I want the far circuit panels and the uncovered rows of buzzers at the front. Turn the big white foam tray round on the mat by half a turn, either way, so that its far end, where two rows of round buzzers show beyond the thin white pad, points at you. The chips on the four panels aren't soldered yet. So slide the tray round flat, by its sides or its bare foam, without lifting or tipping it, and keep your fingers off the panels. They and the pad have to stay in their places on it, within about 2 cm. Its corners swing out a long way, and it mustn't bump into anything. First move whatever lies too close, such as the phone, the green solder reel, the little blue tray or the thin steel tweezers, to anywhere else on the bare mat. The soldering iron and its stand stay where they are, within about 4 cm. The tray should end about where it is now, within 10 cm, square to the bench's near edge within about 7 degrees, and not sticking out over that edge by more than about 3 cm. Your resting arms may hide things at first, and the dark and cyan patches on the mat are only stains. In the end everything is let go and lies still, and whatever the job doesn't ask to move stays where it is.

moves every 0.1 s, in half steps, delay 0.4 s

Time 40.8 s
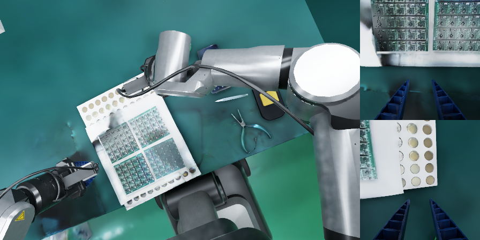C585 R466671289468594510461477589020e544577264 L409672211521597512546501411025e386581143

R501532503503500499500 L497530503
R499532502 L498530504
R500522500 L499520502
R493510495 L510508507
R485502494 L519502512
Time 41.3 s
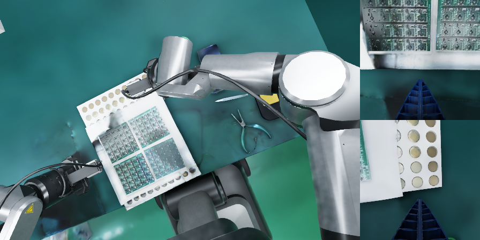C585 R466678289468594511461476589000e542580262 L408679211521597512546501411000e387585145

R481502490 L527500513
R483500493 L525500513
R484500487 L521496517
R484500482 L519494523
R489498485 L512494518
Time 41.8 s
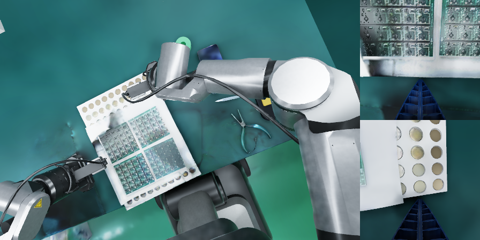C585 R463681287468594511461476589000e540582261 L412681213521597512546501411000e389588147

R495496491 L507494509
R483496493503496503500 L508494501501496498500
R473496493508492508500 L509494493501492498500
R461496490510488508500 L509496484499488497500
R461498486510486508500 L510496481497486497500
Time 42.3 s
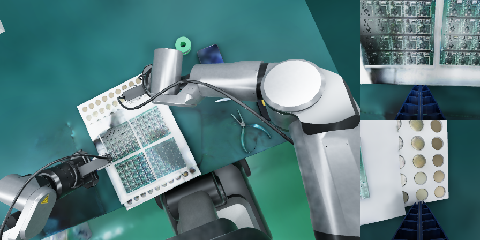C585 R462681286469594512461476589000e538583261 L414681215520597511546500411000e389590148

R460498487510488508500 L510496481497486497500
R461498486507488509500 L511496479498486495500
R471500486504490506500 L507498488499492497500
R473500487504490506500 L508498490499492497500
R467500486504488506500 L512498488498490495500
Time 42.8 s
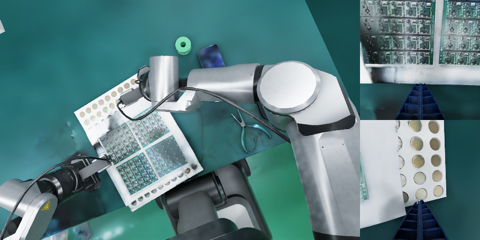C585 R455680286462591519455464582000e537583260 L416680210521597510557497418000e389589145

R461500484506488507500 L513498484498488495500
R459498483505488509500 L513496484498488495500
R467498482503488508500 L512496488498492495500
R467500482502488505500 L510496491498490495500
R465500481502488505500 L512496492498488495500
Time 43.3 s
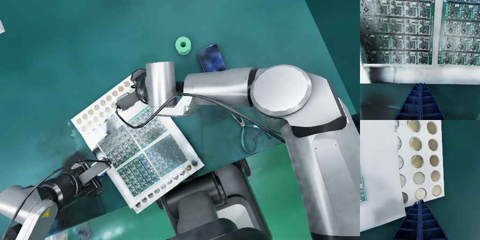C585 R449680286457588521450458576000e535585259 L417680206522597510564493424000e389587142

R461498479503488508500 L513496490498490495500
R459498478503486508500 L514496488498490495500
R460500477502486505500 L513496490499490493500
R462500477500486504500 L512496492500490494500
R460498477500486506500 L510496496500488496500
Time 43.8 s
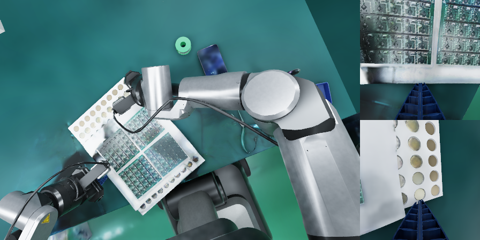C585 R443680284451585520445452569000e531586257 L419680202524597508571488430000e389586139

R460498477500486506500 L512496497499490493500
R461498475500486504500 L512494497499490493500
R461496475500486504500 L510494498500490496500
R470498479500490504500 L507494503502494496500
R482498497 L503500499503496497500
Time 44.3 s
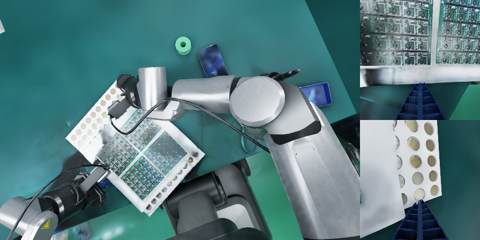C585 R435680282447583516439449561000e527587255 L422680197528596506576482438000e390585136

R490498509 L500504489
R492496508 L499502491
R502494512 L494496484
R510490517 L485490483
R514488523 L484490476
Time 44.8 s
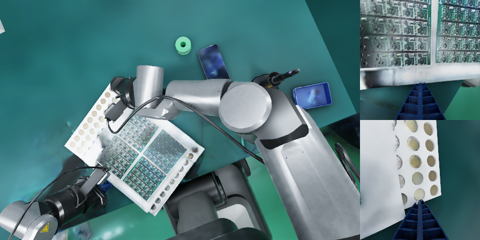C585 R431680281444582513437448557000e525587254 L423680195530595508579480441000e390584134

R516460504497506497500 L484462497503508503500
R517434485496510494500 L484434517504516506500
R512442481498506495500 L484448528504518506500
R514468482498506495500 L486474522502516505500
R517482481496508494500 L488486519502512505500
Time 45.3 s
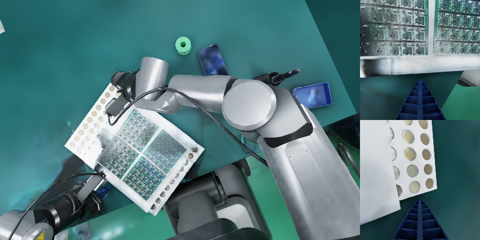C585 R434677284446583513439450561000e526585256 L420676191529595508578481440000e389579132

R515482480496506494500 L490488519503512503500
R514482482498506495500 L490488519503514503500
R507486488499506497500 L492490514501510503500
R508486486497506497500 L492490514501508503500
R513484484495508496500 L491488516503510503500
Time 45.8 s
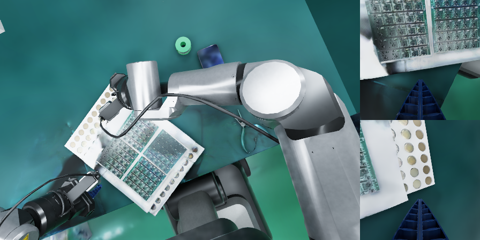C585 R439667278452587514441456568000e531577261 L417668198525596507568487428000e386575136

R512480481495508496500 L490488519503512503500
R514482482495508496500 L490486518503514503500
R512482481495508496500 L490486519503512503500
R509486489497504497500 L492490514503508503500
R508484486497504497500 L492492514504510502500
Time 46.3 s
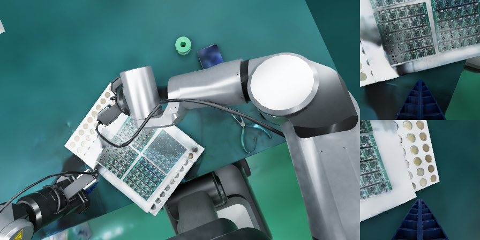C585 R442664275456589514444461573000e532574262 L414665201523597506562490422000e385575138

R513484484495508496500 L491490516503512503500
R513482479494508498500 L488486519503512503500
R514482482495508496500 L490486519503512503500e493484517
R514482482495508496500 L490486519503512503500e492482518
R509484484494506498500 L489490515503510503500
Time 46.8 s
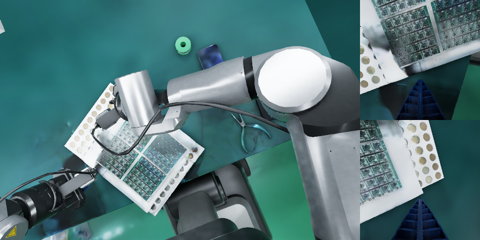C585 R445661270460591513448466578000e533571263 L412662205521597507555494417000e384574141

R511486485494506498500 L490490513504508502500
R513484484495508496500 L489488515504510502500
R515482480495508496500 L488486519503512503500
R513482479494508498500 L488486519503512503500
R515482480493508497500 L490488519504512502500e494484515
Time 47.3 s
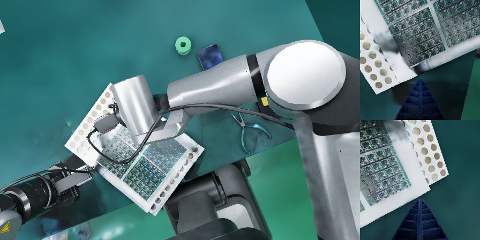C585 R449657266464593512453471583000e534569264 L410659209520598508546498411000e383572145

R510486487494506498500 L492490514504510502500e495482511
R510486487496506498500 L489488515503510503500
R512486481494508498500 L491488516504510502500
R512484481493508497500 L490488518504510502500
R511484483494508498500 L490488518504510502500
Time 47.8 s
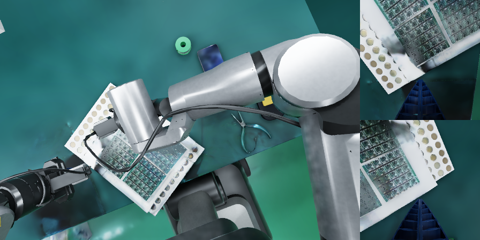C585 R453654261468594509458477588000e536566264 L408656214518598509536502407000e383571147

R511486485496508498500 L491488516504510502500
R510488487496504498500 L492490514504508502500e496482509
R508490490496504498500 L493492510502506501500e496482509
R508490490496504498500 L492494510502506501500
R507490490496504498500 L493494510502506501500
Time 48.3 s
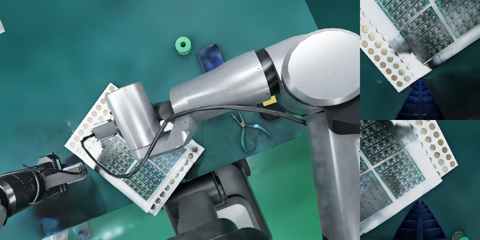C585 R456650257471595507465482592000e537564265 L405654217517598510527505404000e382569149

R506490492496504498500 L494494508502506501500
R506492492496504498500 L497494507502506501500
R506492492 L497494507
R505492493498502499500 L497494507502504501500
R503494493498504499500 L497494507e498486504
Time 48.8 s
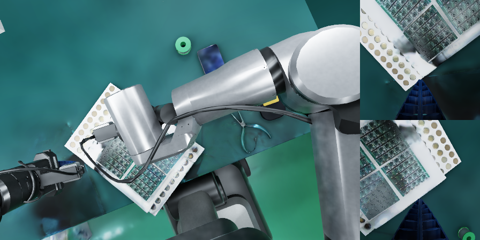C585 R458648254472596505468486594000e538563265 L404652220517598511521507403000e382567151

R502494494 L495494507502504501500e498484504
R502494494498502499500 L493496506
R504494495 L496496505502504501500
R504496495 L498496504
R504496495498502499500 L498496506
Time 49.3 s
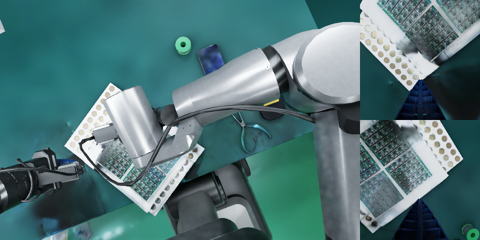C585 R460647253473596504470488595000e538562265 L403651221517598512518509402000e382566152

R504494495 L495496507503504499500
R502494494498502499500 L496496505
R502494494497502501500 L496496505
R502494494497502501500 L496496505500502500500
R505496493496502498500 L496494505502504501500
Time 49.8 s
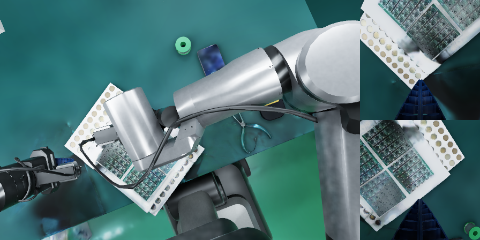C585 R461646252474596503472489595000e539562266 L403650222517598513514510402000e381566152

R502498494 L498496504e498488504
L498498504e498488504
hold
hold
hold
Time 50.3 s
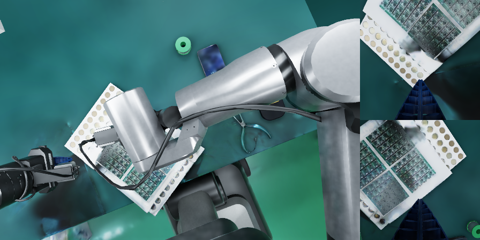C585 R462645250475597502474491596000e539561266 L402649223517598513513511401000e381565153

hold
Le499500502
L498504506501504498500e500504504
L497510512502508496500e500508511
L497516516502512494500e500512515
L495518522502514494500e502516520
L493522527505516493500e503518525
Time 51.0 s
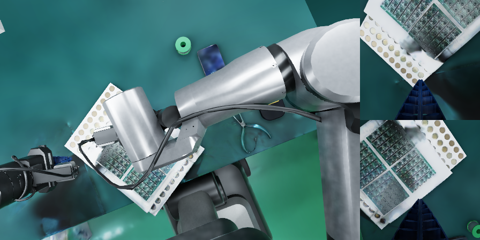C585 R461645250475597502474491596000e539561266 L401650224518597513510511401000e381565154

L494526530505520493500e504518528
L491528531507522494500e505520530
L489528537509522493500e506520533
L487530536509522495500e507520535
L486532538510524498500e508520538
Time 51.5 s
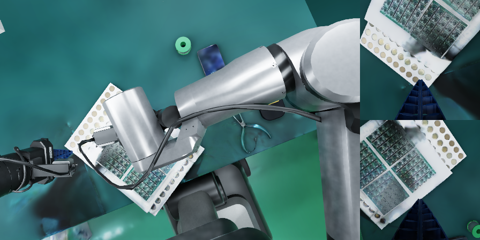C585 R461645250475597502474491596000e539561266 L400655230524596513497514401000e382568158

L486530539512524498500e510518539
L482528538512522498500e510516537
L481526535513522501500e510514537
L481524535512522503500e511512535
L482520533511520505500e511510535
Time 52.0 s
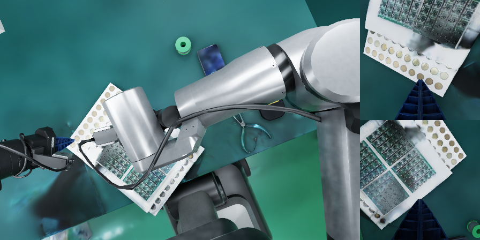C585 R461645250475597502474491596000e539561266 L396663240532593516473525407000e384573168

L482516532511518505500e511508531
L483514525508516506500e511506526
L485510520507512505500e509506521
L491506516506510502500e506504516
L496504509504506502500e504502510
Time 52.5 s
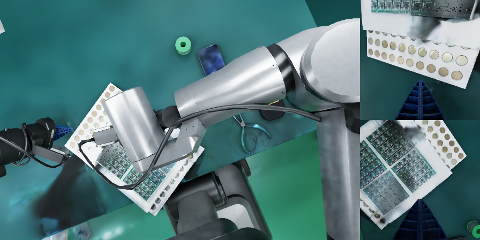C585 R461645250475597502474491596000e539561266 L391668248532593520456533416000e386575175

L500502504e502500505
hold
hold
hold
hold
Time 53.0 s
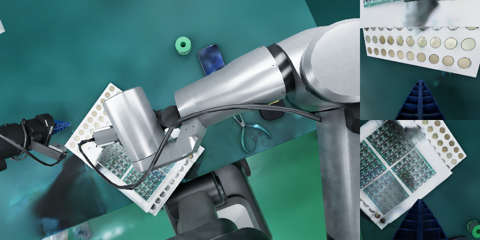C585 R461645250475597502474491596000e540562266 L388669251531593521450535421000e387576179

R503504497499502502500e504504500
R509514489495504502500e513518501
R520528474488508502500e526536500
R528540460481512503500e538554497
R537550448478516506500e551568491
R543556440474520506500e563576485
R549556430470522505500e571582476
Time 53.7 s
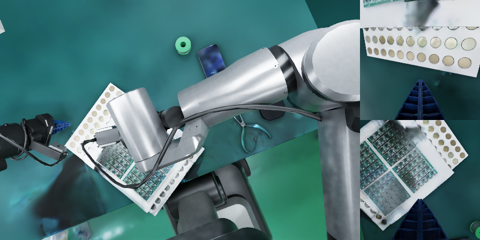C585 R463647248473596499477494597000e543566265 L388669251531593521450535421000e387576179

R553552427470528505500e578584464
R555548421470530505500e585582453
R558544418470532505500e589574444
R559536421471532503500e591564434
R560528423471532501500e589554429
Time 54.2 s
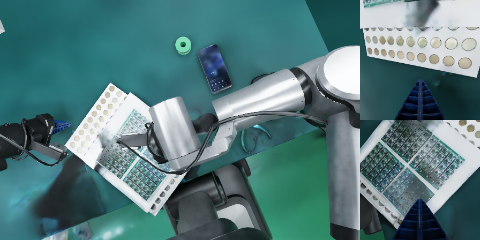C585 R473660234467593484495515599000e558582260 L388669251531593521449535421000e387576179

R558520429474534500500e586542425
R556516435478532500500e579528427
R549510440481528499500e569518429
R543506449484524497500e557512437
R537502459486520496500e546504448
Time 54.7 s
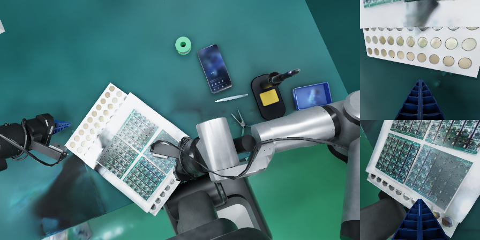C585 R488668214457586473524540589000e580598244 L388669251531593521449535421000e387576179

R528500470490514498500e534500460
R516500483494508500500e522498474
R508500492e511498489
hold
hold
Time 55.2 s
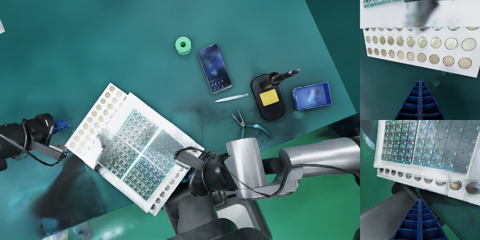C585 R496669204454584471539549578000e591601232 L388669251531593521449535421000e387576179

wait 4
R499512502 L499512502
R498522504 L498524506497500501500
R498530504 L496530505
R497530501 L495528502496500500500
R499530502 L496528500
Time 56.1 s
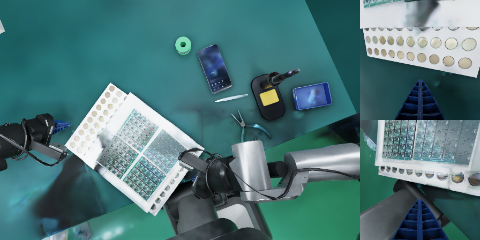C585 R497670204453583471540549577000e593601230 L389671251531593521449535421000e389577180

R500532500 L497530501
R500532500 L497530501497500501500
R501530498 L498530499
R491518507 L508516492
R480506511 L516506483
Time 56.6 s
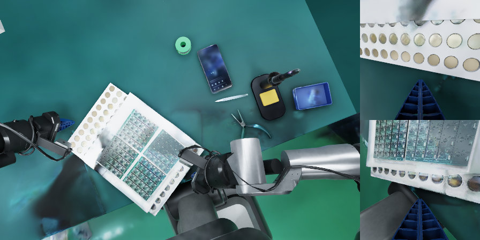C585 R496677205453584471540549577000e592603229 L388678252531593519449533421000e392581184

R479500513 L513502479
R479498513 L514506482
R477496512 L517506485
R484494508 L511502489
R486492507 L508500490
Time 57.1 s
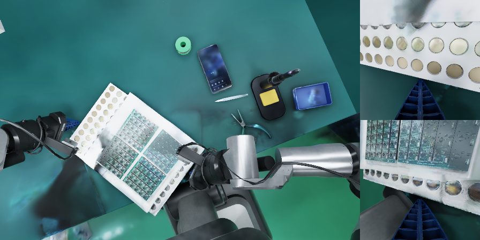C585 R494680206453583471540549577000e589605229 L391681251531593519449533421000e392583184

R491490516506498500500 L506500485494496498500
R495490526512494497500 L503500477492492499500
R494490534514492497500 L501500472489490500500
R492490534514490497500 L501500472489488500500
R492492534514488497500 L502500475490488498500
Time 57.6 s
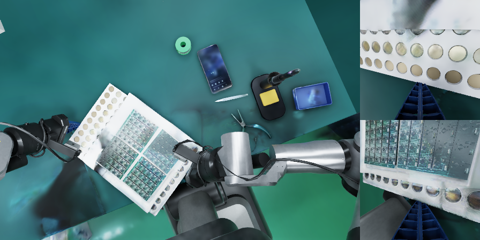C585 R493680207456585471541548578000e586606231 L392680250529594519450532420000e390581181

R490492535514488497500 L502500475490490498500
R490492528511492500500 L505502478490492498500
R490494528511492500500 L507502479493492497500
R491494531511490500500 L507500477493490497500
R489494537513488501500 L507500473493488497500
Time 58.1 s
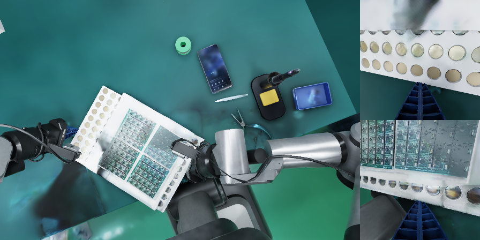C585 R495680215465591477537536586000e583605235 L390680244527595515460525412000e388579178

R491494537512488498500 L509502473493488497500
R492494536512490498500 L510502472491488496500
R489494537511490500500 L511502474493488497500
R487494536510488502500 L511502474493488495500
R489494537510488502500 L513502473493490495500
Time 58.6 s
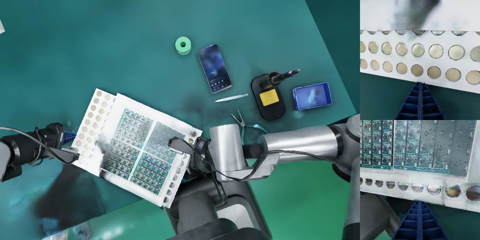C585 R497680222470594482529527592000e580603239 L388680238525596512470520407000e387577176

R489494537510488502500 L515502474493488495500
R489494537510488502500 L516502477495488496500
R489494532508492501500 L517502481497492497500
R487494531507492503500e488482523 L517502481497492497500
R485494531507488503500e485480524 L517500481497490497500
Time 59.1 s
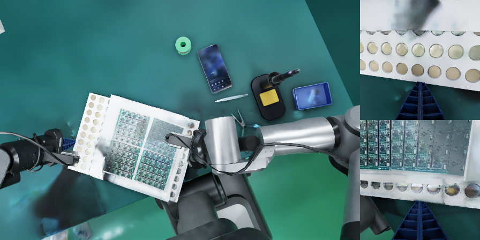C585 R497680228474595485520520596000e578601243 L388680233525596511481516403000e385575172

R484494539507486503500 L518500477495490496500
R483494536507488503500 L518500477495490496500
R483494536507488503500 L517502479497488497500
R482494532507490505500 L519502482497490497500
R480494533507490505500 L519500480497492497500
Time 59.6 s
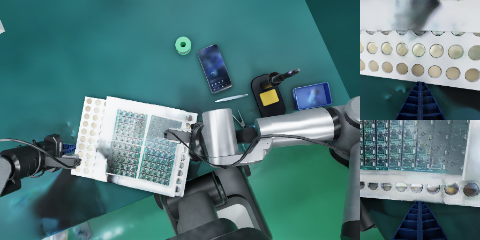C585 R497680235476596488511515598000e576598247 L388680228524597511490513401000e384573169

R480494533507488505500 L519500480497490497500
R477492534507488505500 L521500481497488497500
R479492530505488504500 L520500483497488497500
R477492529505486504500 L521500481499490497500
R475492524502488505500 L518500484498490499500
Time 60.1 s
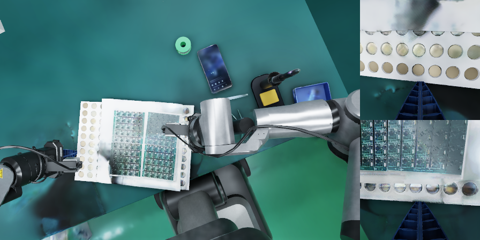C585 R497681243478597491501510600000e574595250 L389680223523597511501511401000e383571165

R474494521502488505500 L519500482496490498500
R473494523502486505500 L520500483497490497500
R472492525504486506500 L520500483499490497500
R471492527504488506500 L523500481499488497500
R473494523502486505500 L523500481499488497500
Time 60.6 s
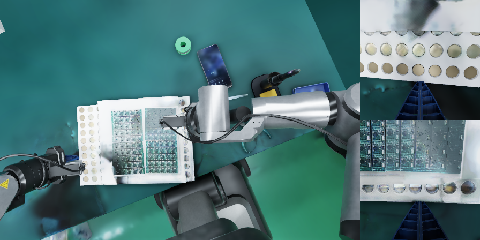C585 R496681251479597492490506599000e572593253 L391680218521597511511509401000e382568161

R472494521502488505500 L520500484499490497500
R470492520502488505500 L521500485499490497500
R470492520502486505500 L522500483497490497500
R470494520502486505500 L524500484498490495500
R468494519501486507500 L524500484499488497500
